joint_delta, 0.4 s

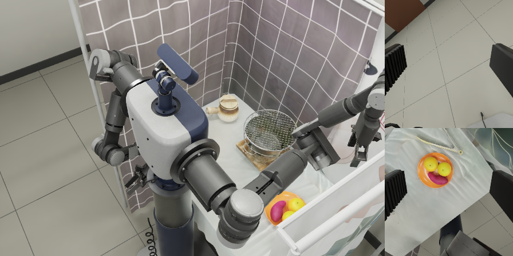R joints -13 103 118 -97 -75 148 -24, 466 -394 557, 2 -1 -100, -68 -74 0, 74. L joints -57 -107 -92 108 20 -138 44, -125 202 58, -90 -5 -43, 21 81 -55, 74. Camera -385 -733 1582, 36 54 -76, 83 -55 0

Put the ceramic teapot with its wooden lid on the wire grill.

L349479431500637422499500
